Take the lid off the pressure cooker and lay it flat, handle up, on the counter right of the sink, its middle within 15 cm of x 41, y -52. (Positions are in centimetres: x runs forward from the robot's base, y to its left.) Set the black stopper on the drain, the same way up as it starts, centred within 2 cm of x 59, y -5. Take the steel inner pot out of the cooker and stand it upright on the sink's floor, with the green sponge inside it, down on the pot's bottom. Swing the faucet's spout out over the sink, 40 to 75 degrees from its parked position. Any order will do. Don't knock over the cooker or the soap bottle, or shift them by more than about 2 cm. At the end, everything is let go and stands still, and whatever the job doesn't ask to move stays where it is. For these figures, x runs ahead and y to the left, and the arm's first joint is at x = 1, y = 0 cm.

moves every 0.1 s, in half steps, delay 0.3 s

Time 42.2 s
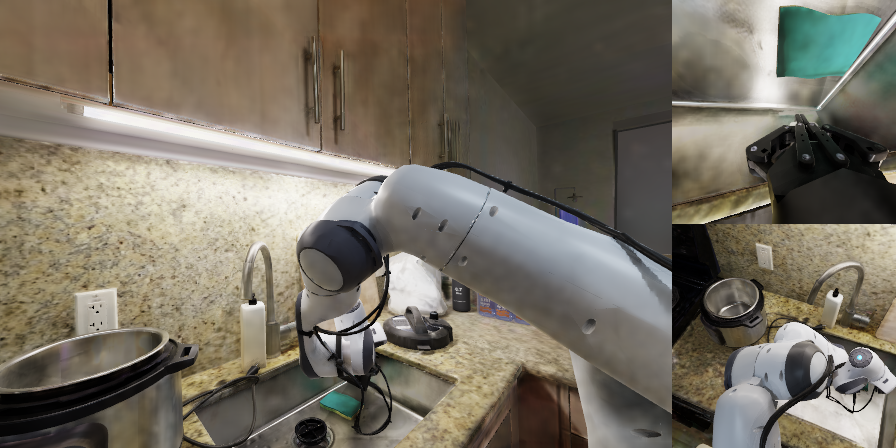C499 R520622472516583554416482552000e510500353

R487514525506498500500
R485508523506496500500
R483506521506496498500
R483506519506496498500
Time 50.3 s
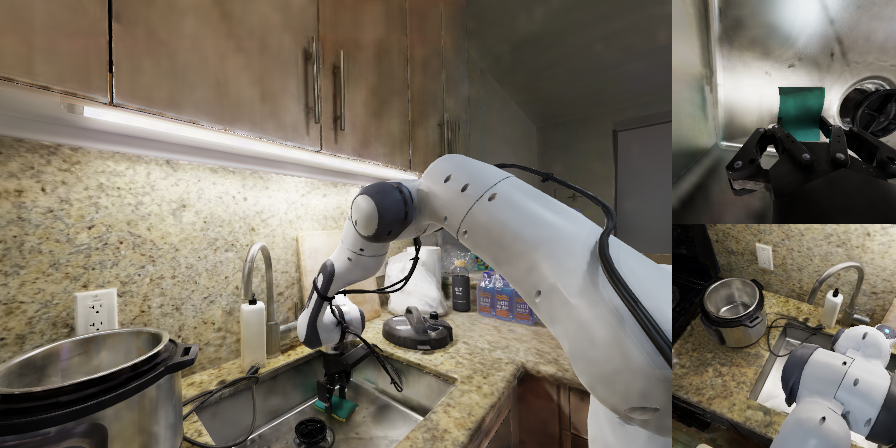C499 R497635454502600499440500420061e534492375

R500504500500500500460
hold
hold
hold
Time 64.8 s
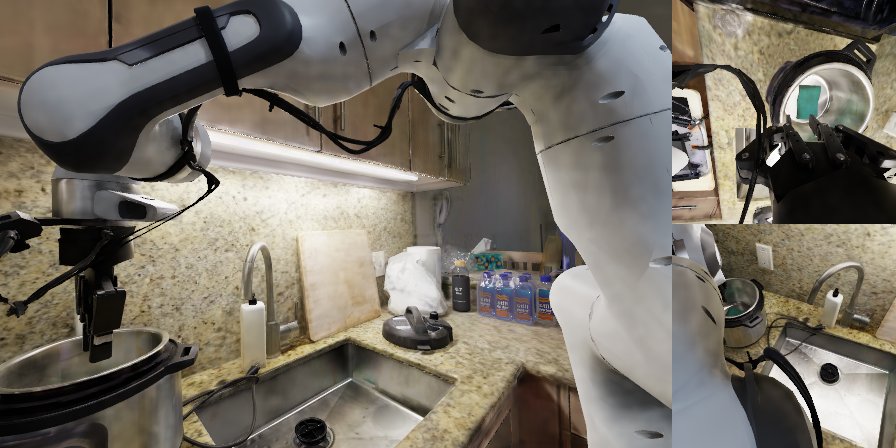C499 R420540341493600504422492562033e543452322

R517514487495504490500
R512516491496502492500
R508512496498502492500
R504512496498502494500
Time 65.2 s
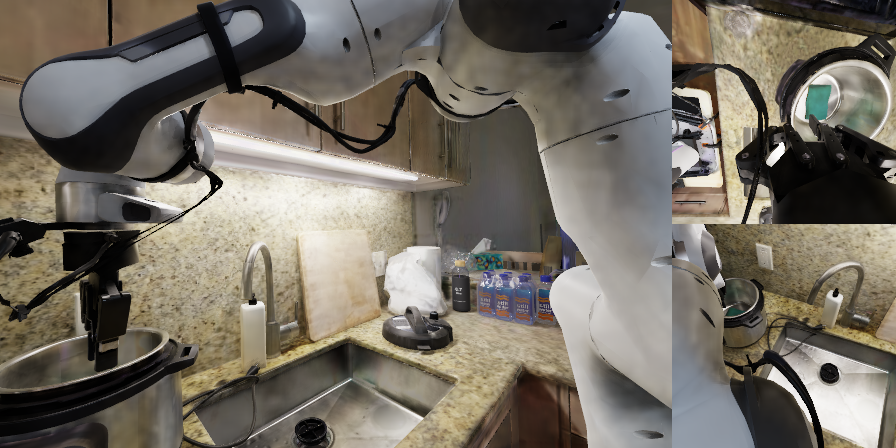C499 R424542339497600501423497563033e544452321

R502514498
R500518498
R498520500
R496516500
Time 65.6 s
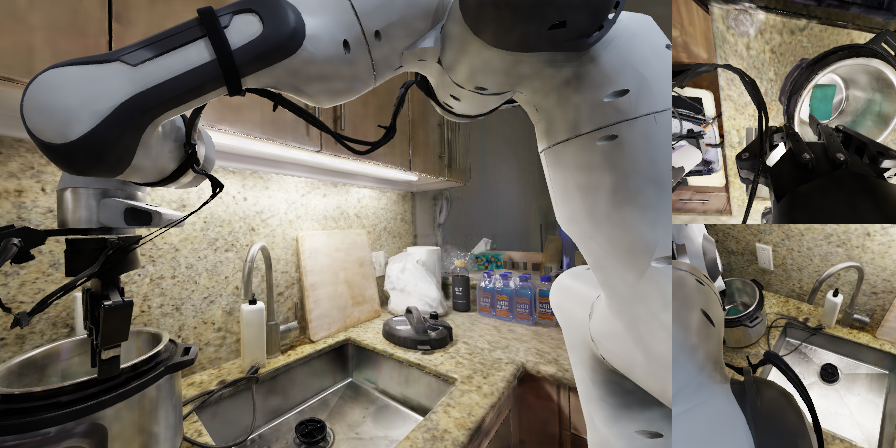C499 R425543338498600500423498564033e544452321

R492512500
R490508501
R488506501
R488506501
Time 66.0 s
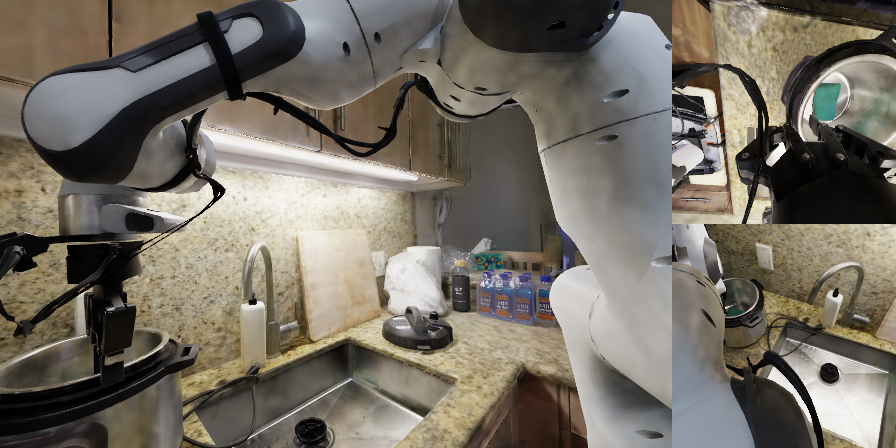C499 R426545338500600500423500564033e544452322

R488506501
R488504501
R488502501
R488500501
R490498501
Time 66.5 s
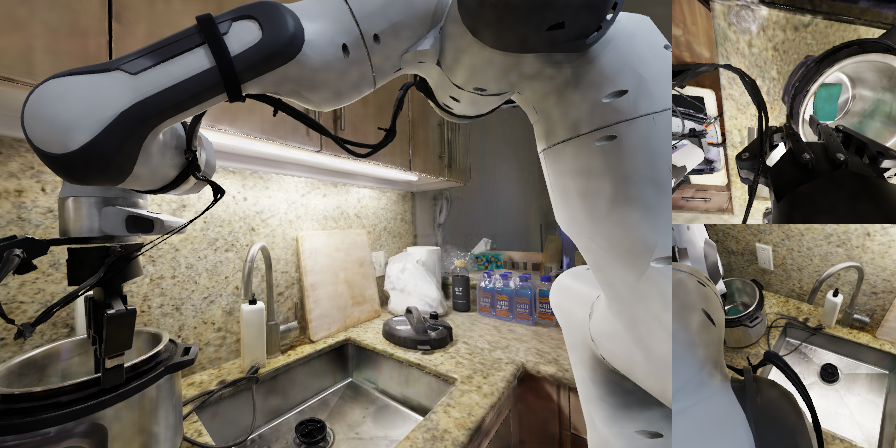C499 R426546338500600500423500564033e543452322

R494498498
hold
hold
hold
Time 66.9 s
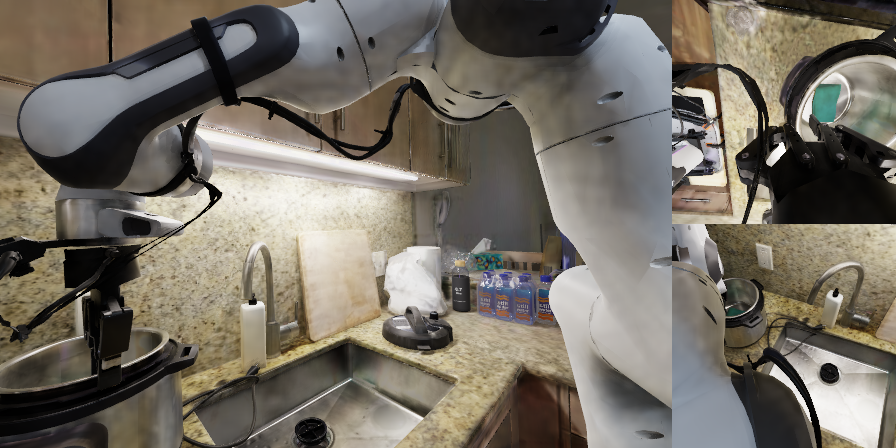C499 R425546338500600499423500564033e542452322

R504498502
R504498502
R504498502
R504500500
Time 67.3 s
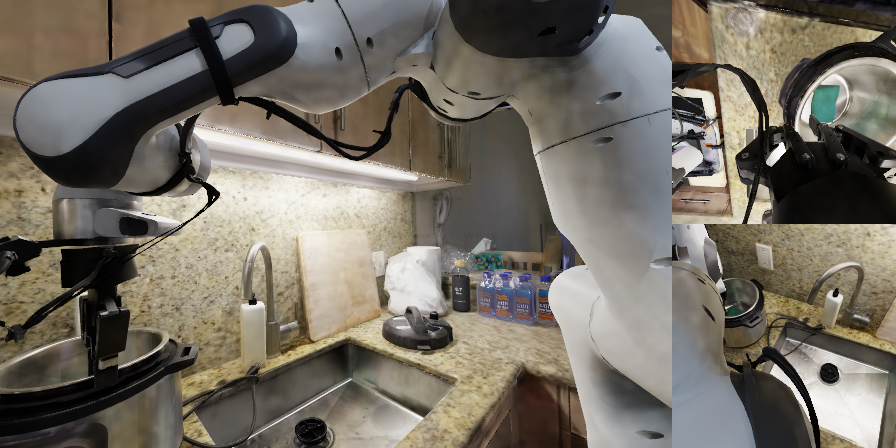C499 R424546338500600499423500564033e542453322

R504500500
R504500500
R504500500
R504500500500500498468
R504500500500500498468
R504500500500500498471
R502498500500500500481
R494498506502500502490
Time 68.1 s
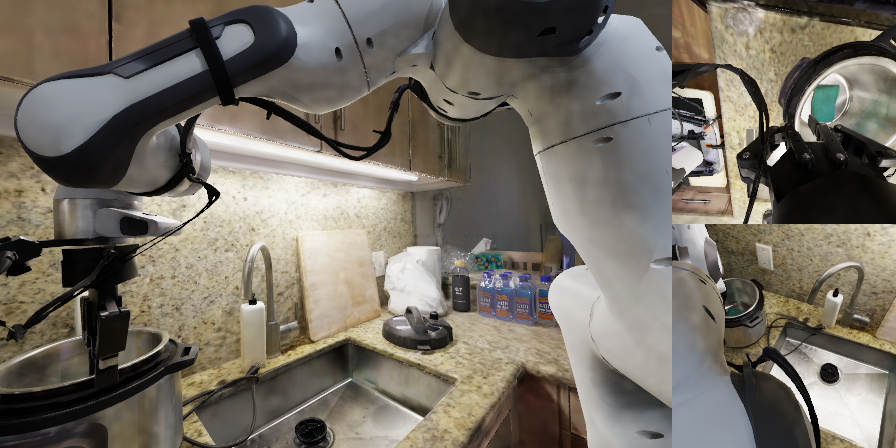C499 R424546338500600499423500564030e542453322

R494500506502500502491
R494500506502500502491
R494500506
R494500506
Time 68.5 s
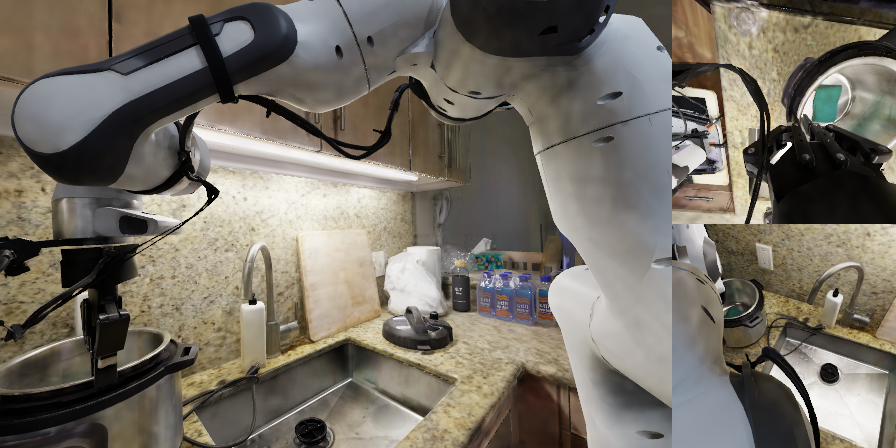C499 R426546337501600499423502564010e542453322

R494500506
R494500506
R494500506
R494500506
R494500506
R494500506
R494500506
R494500506
R494500506
R494500506
R494500506
R494500506
R494500506
R494500506
R494500506
R494488506502500504491
R494476506504500506491
R494464506506500506491
R494452506506500508491
R494430506509500510491
R494410506509500510491
R498392504508500508491
R510390497506498504491
R516388495
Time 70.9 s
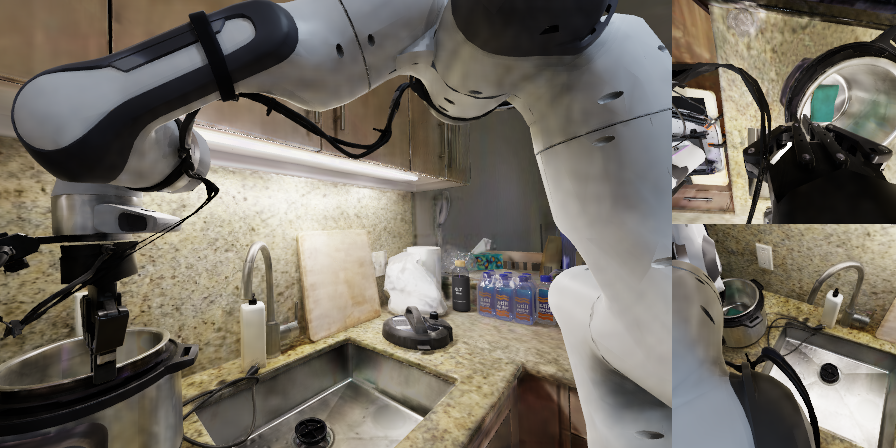C499 R424544338499600500424499565010e543452322

R518388493
R522398491
R523412489
R523426487
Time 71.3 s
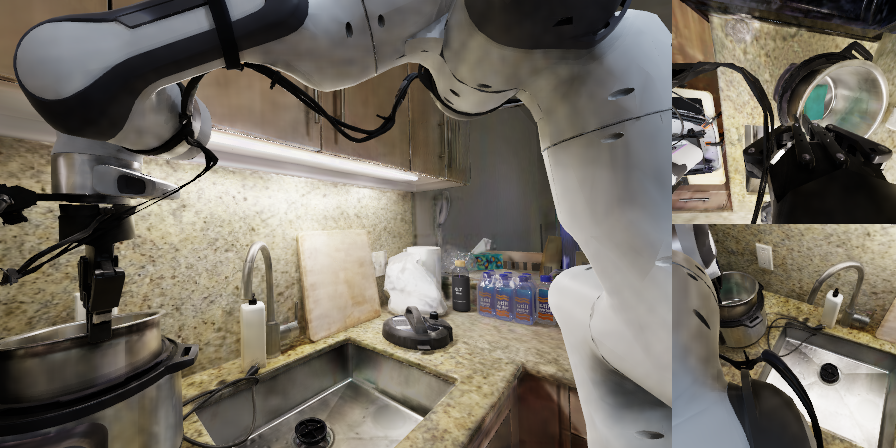C499 R422531339495600503424494565009e545451321

R523436487
R525440485500498494491
R525440485500498494491
R525440485500498494491
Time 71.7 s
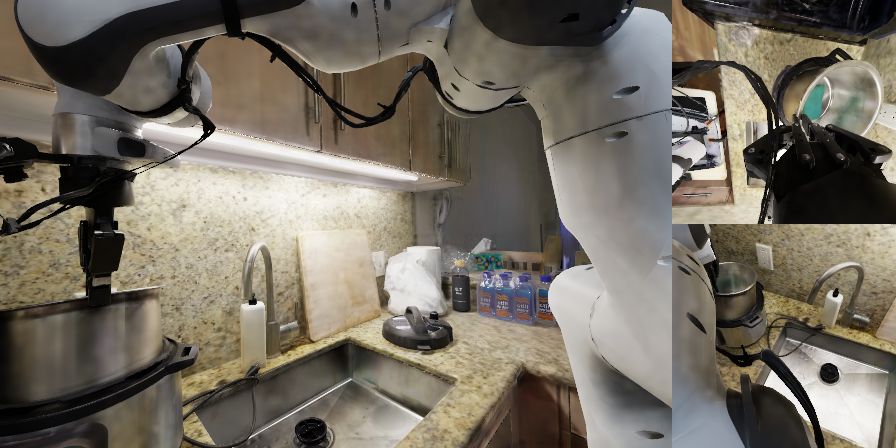C499 R422521340494600503424493565009e546451321

R525440485500498494491
R525440485500498494491
R523442485500498494491
R523444485500496494492
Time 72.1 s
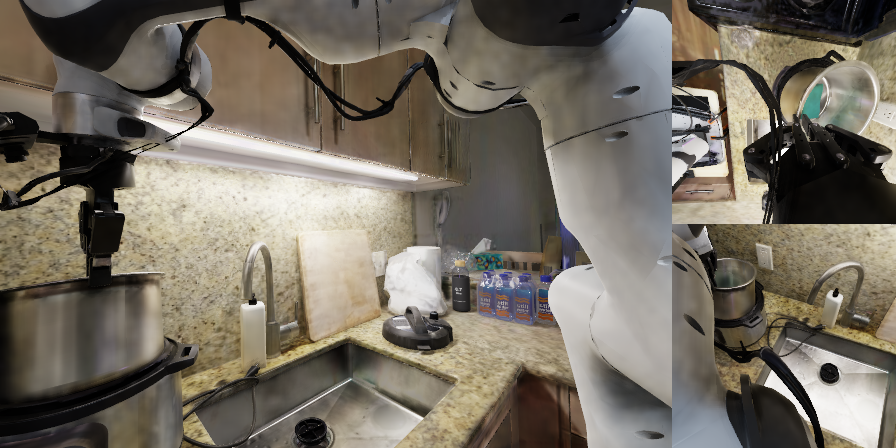C499 R422515340494600504424493565009e546451321

R521444485500496494492
R521444485500496494492
R517444487
R515436487
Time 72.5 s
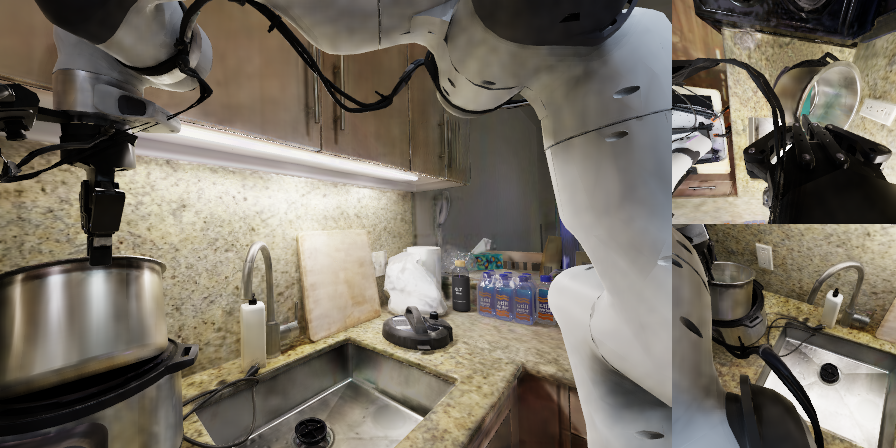C499 R422508340494600504425493565008e546451321

R513428487
R509420487
R505416488
R503436488
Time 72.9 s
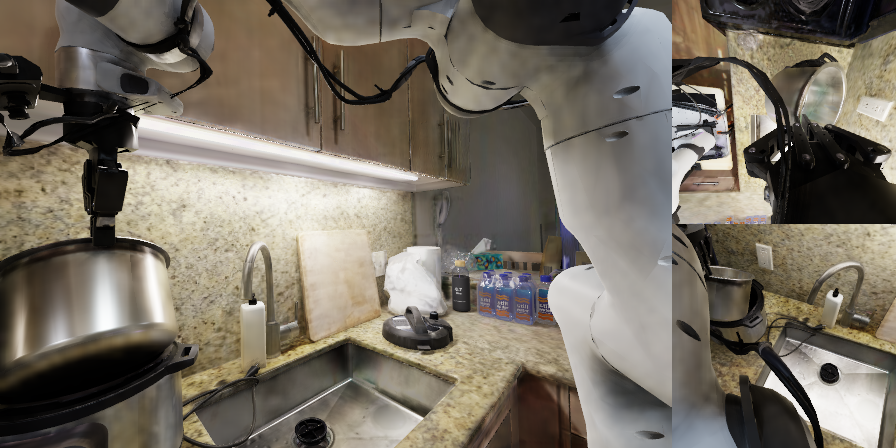C499 R424502340495600504425494565007e546451321

R501458488
R503478490
R503486490
R507488490
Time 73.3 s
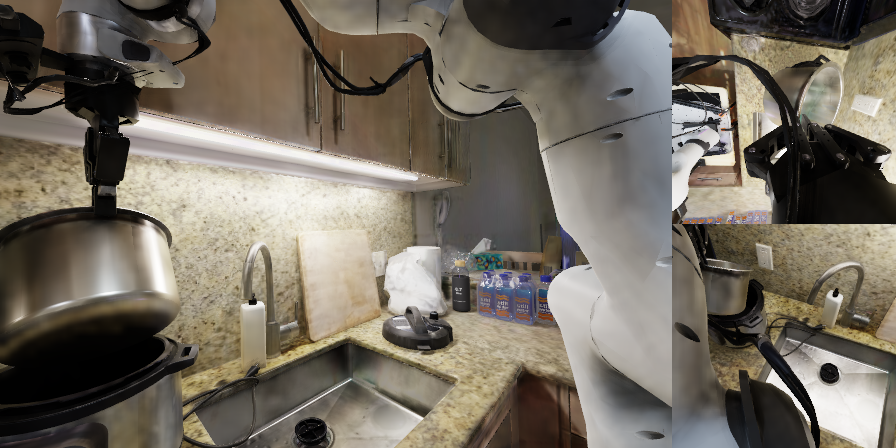C499 R424492339495600503425494566007e544452321

R509486489
R507486490
R506488494
R504494498
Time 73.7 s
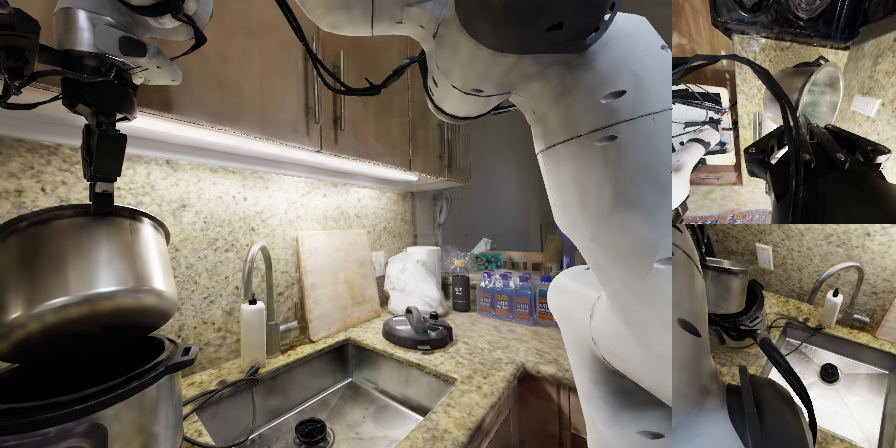C499 R424492339495600503425494565007e542452321

hold
R500504504
R500504504
R500504502
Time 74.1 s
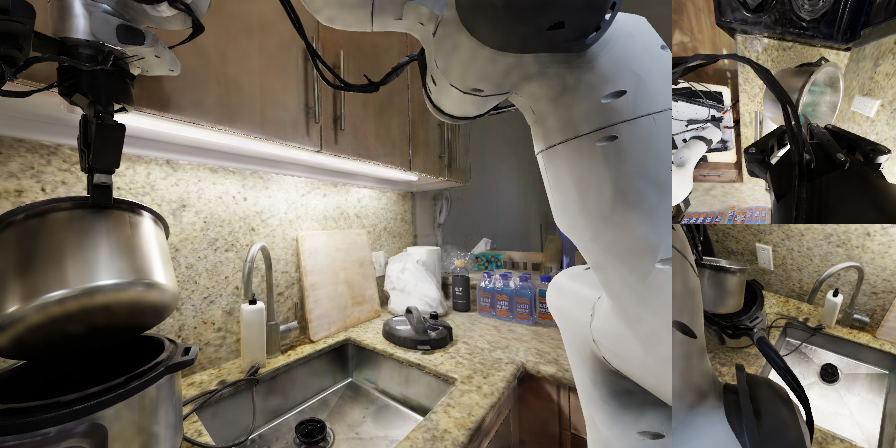C499 R425490338496600503424495564007e542452321

hold
hold
hold
hold
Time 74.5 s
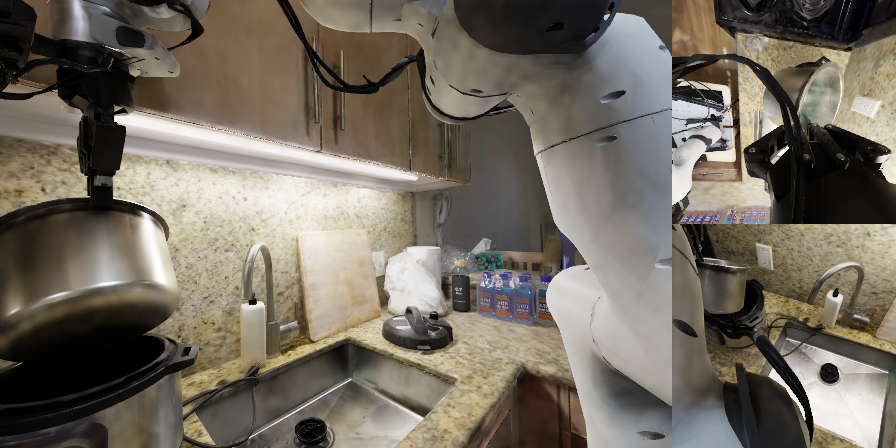C499 R425490338497600504423495564007e542453321

R521498515
R542498530
R565500544498502500493
R585500553
R580500542
R584502535496504502493
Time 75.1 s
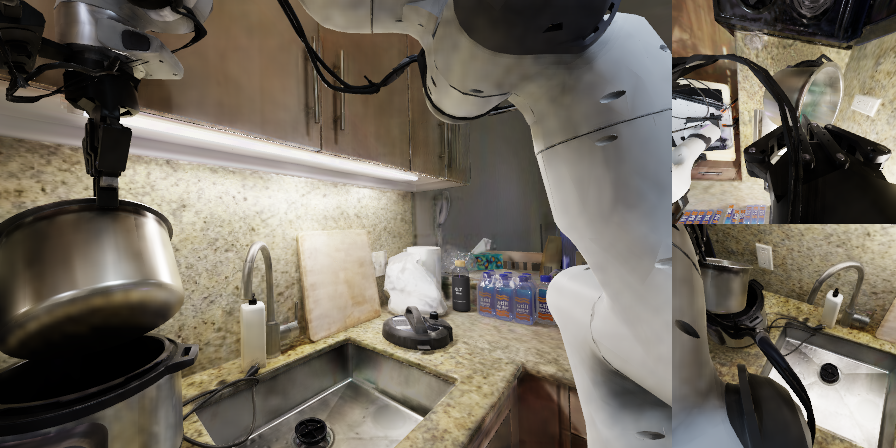C499 R426490341497600504423495564007e543452321

R584504531494502504493
R571506522494502506493
R574508528494502506493
R576510532494502506493
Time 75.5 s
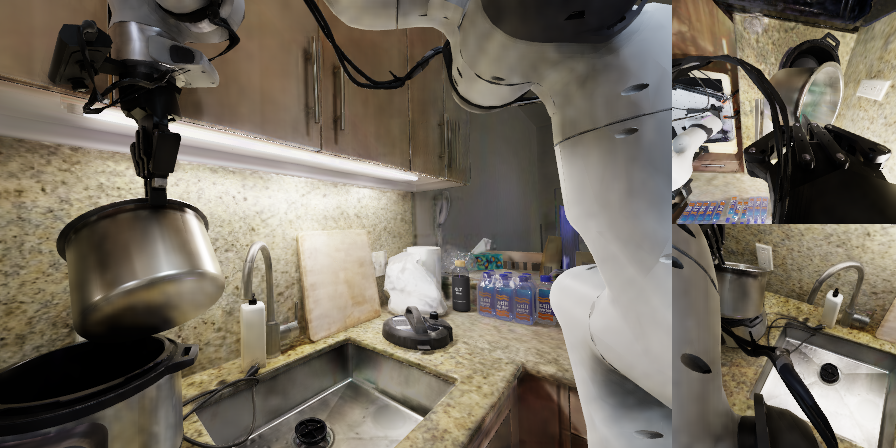C499 R437489350500600505424496565007e551449321

R567512524494502506493
R570516528492502506493
R572520532492502506493
R562522527492502508493
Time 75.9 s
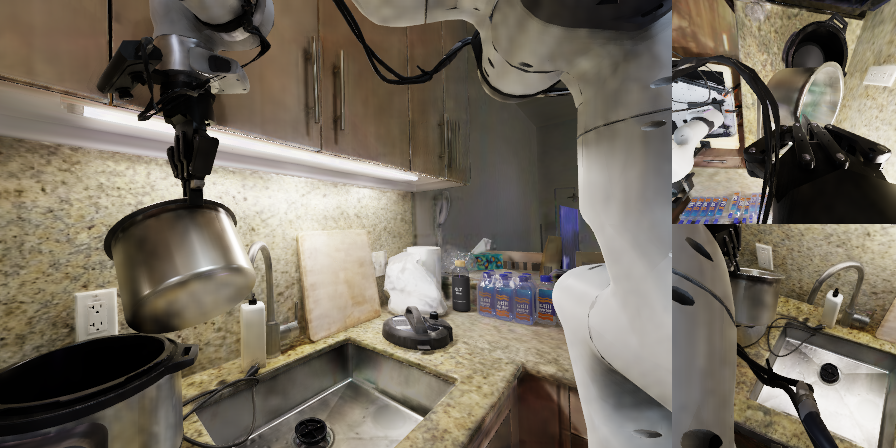C499 R447489357501600505425497566007e559446320

R562530531494502508493
R564538530494502508493
R557538525494502508493
R558546527494502506493
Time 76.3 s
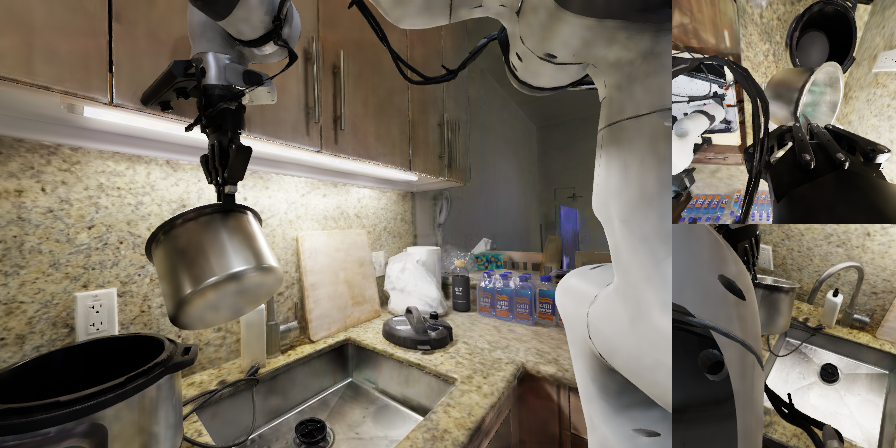C499 R455490363501600504425498566007e565445319

R556554529494502506493
R550554527496502508493
R548564529496502508493
R548570529496502508493
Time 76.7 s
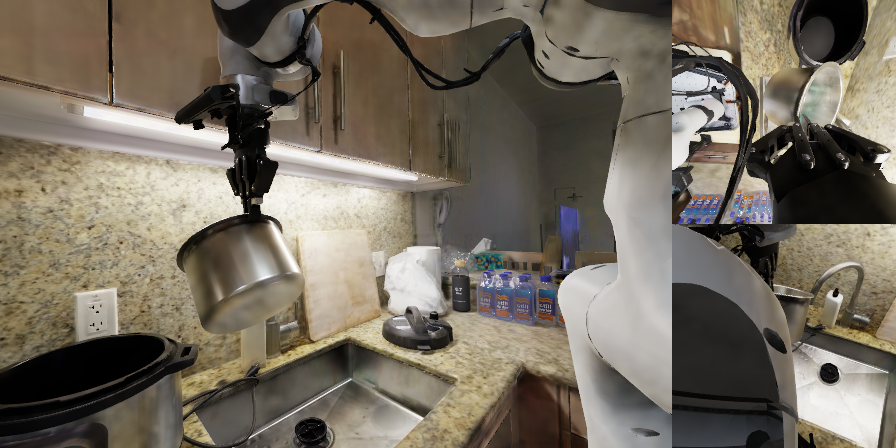C499 R465495370502600503426499567007e572444318

R543568524496502506493
R543572526496502506493
R544574528498502506493
R540568526498502508493
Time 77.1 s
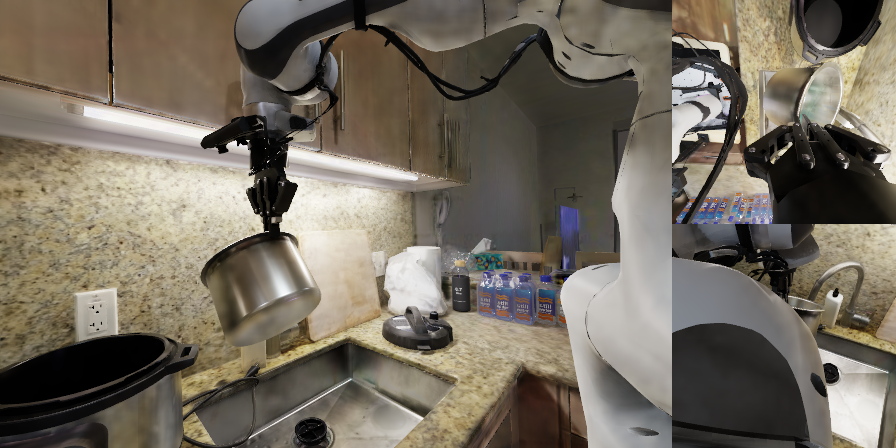C499 R472504377502600502426500568007e576444317

R544570530500502508493
R546570531500502506493
R544564528500502506493
R546568529
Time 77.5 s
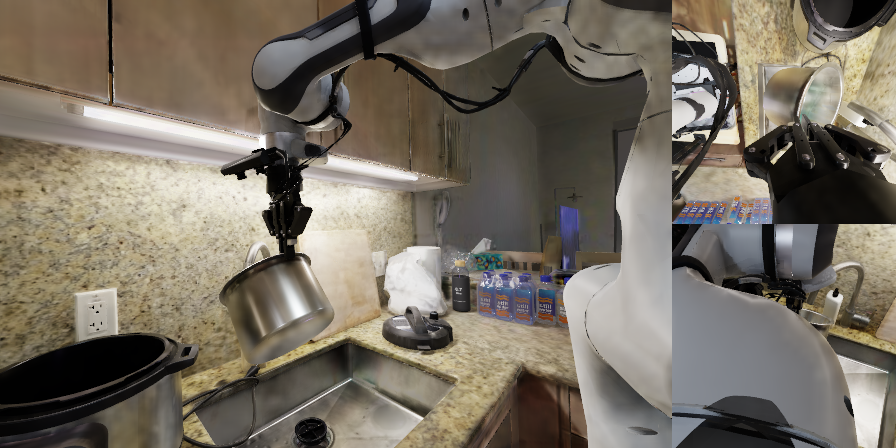C499 R477514383502600500427501568007e578444317

R546570533
R542564532502502504493
R544566534
R544568538502504504493
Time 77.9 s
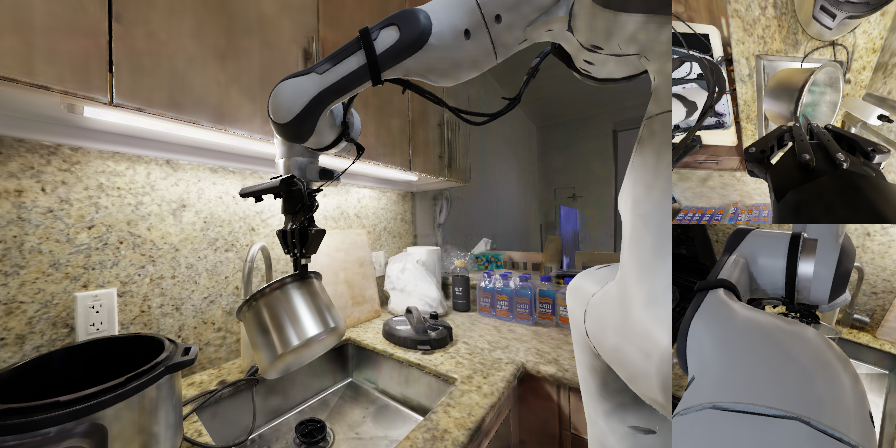C499 R483524388501600499427502569007e579444317

R538564536
R540570540
R539574544
R530560536
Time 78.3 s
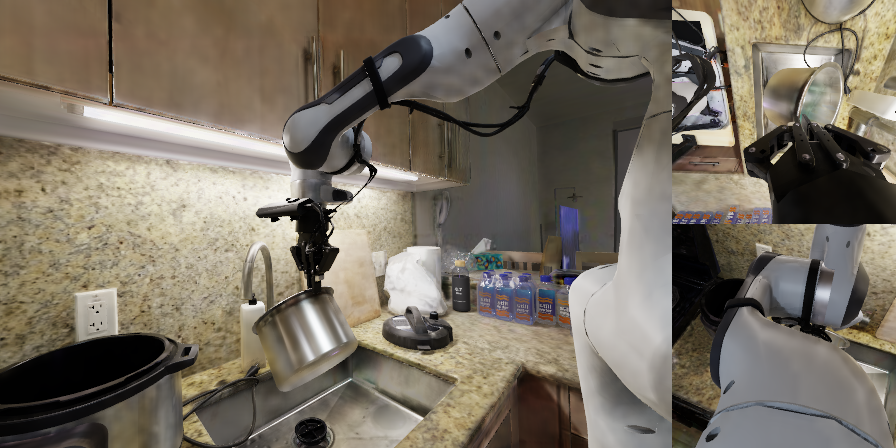C499 R489533393501600499428502569007e580444317

R530562538
R530564542
R535570548
R539576552
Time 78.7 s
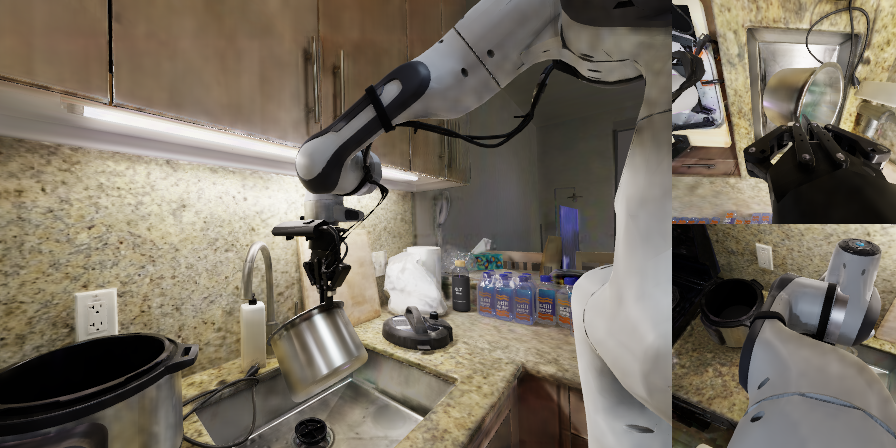C499 R495542399501600499429501570007e579444319

R541578554
R539578554
R537576554
R535576554
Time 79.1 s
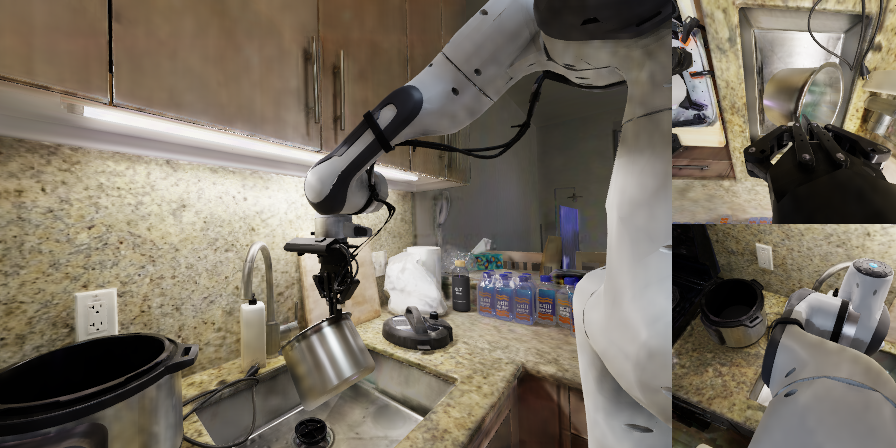C499 R500552407501600499429501570007e575445323

R533576554
R531576552
R529576550498504506493
R529574550498504506493
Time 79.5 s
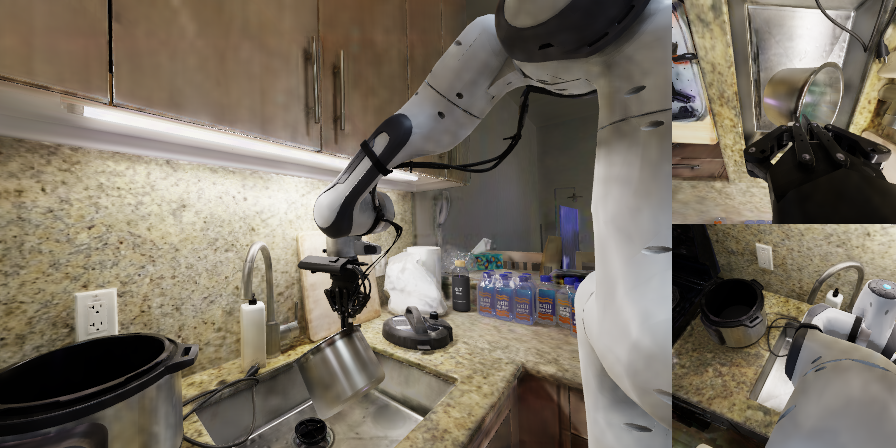C499 R507563416502600500428501569007e570445328

R523564547498504506493
R518554543
R508542534
R501532522
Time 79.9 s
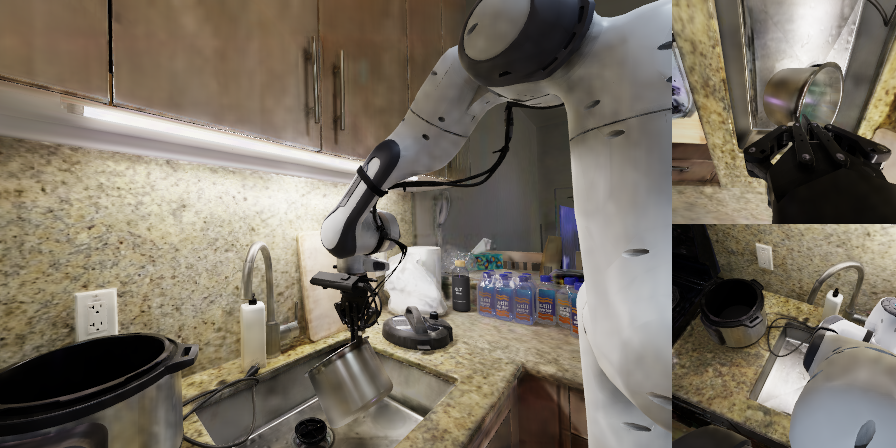C499 R513574423502600500428501569007e564447334

R497526512
R496524504500504506493
R502520496500504506493
R507518488500504506493
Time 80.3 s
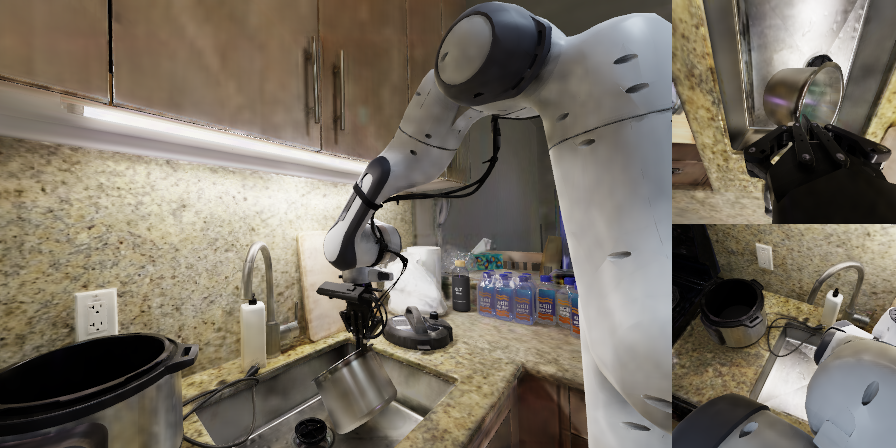C499 R516580428502600500428502569007e560450338

R515520481500504506493
R521522473500504504493
R528526464500504504493
R536530456498504504493
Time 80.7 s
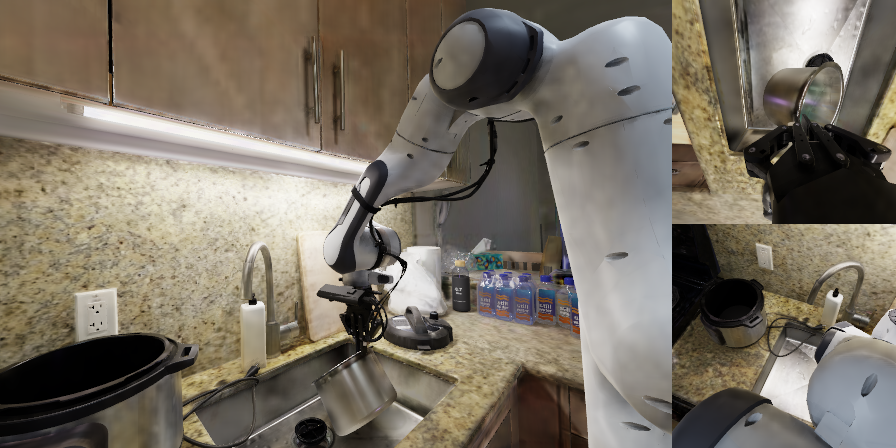C499 R516582429502600500428502569007e559450339

R543534448
R549538441
R554544435
R556548431
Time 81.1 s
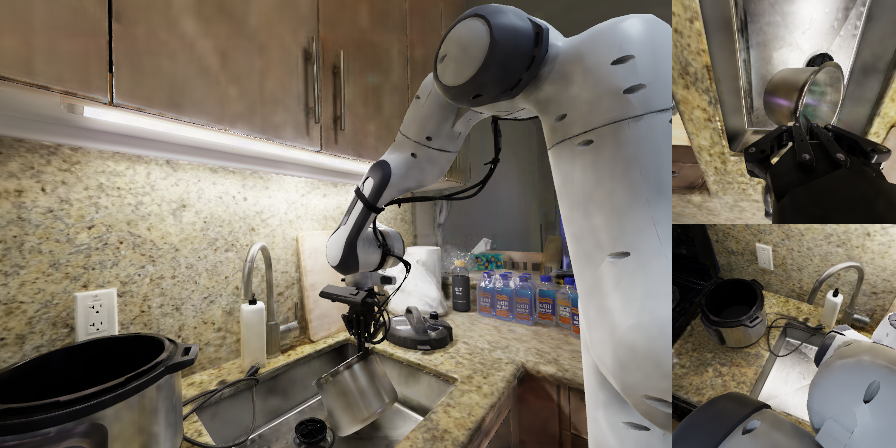C499 R517582428501600501428500569007e560449338

R558554427
R558558425
R558562427
R554564431
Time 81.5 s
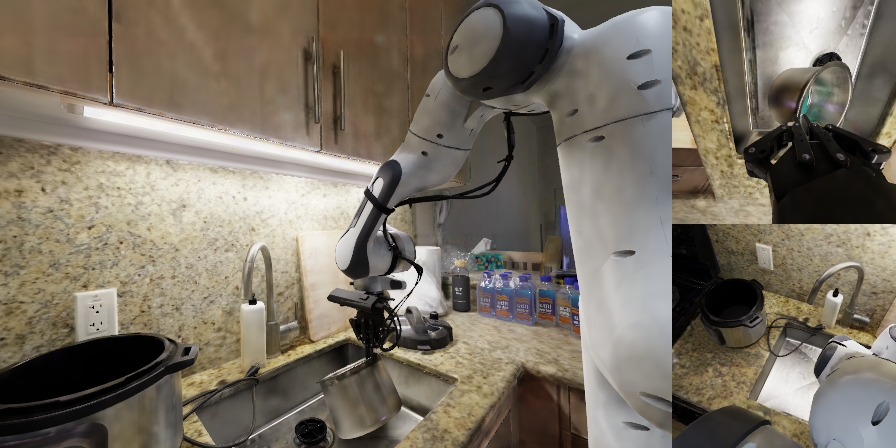C499 R522584423500600500429499570008e563448337

R551560437
R545554443
R541548450
R538546456
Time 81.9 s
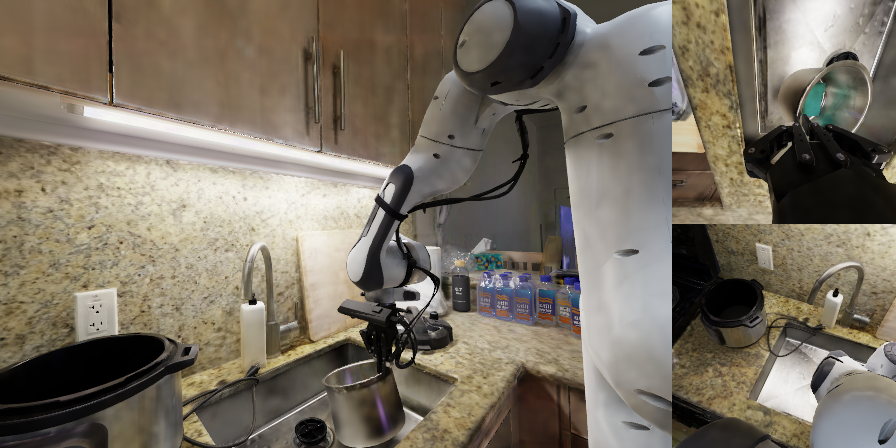C499 R528590416500600500429500570009e565448335

R530536464
R528534466
R526532468
R528532468
